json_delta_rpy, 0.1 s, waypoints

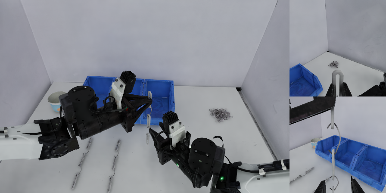R 253 -37 246, 82 57 -5, 58 -82 4, 36. L 271 0 345, 57 -82 -2, -82 -57 0, 12. Camera -133 0 706, 76 1 -65, 2 -100 2

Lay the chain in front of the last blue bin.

{"right": {"position": {"x": 0.1, "y": 3.3, "z": -26.3}, "rotation": {"roll": 2.6, "pitch": -1.1, "yaw": -0.9}, "grip": 0.39}, "left": {"position": {"x": -0.4, "y": 0.6, "z": 0.3}, "rotation": {"roll": -0.6, "pitch": -0.4, "yaw": 0.0}, "grip": 0.10}}
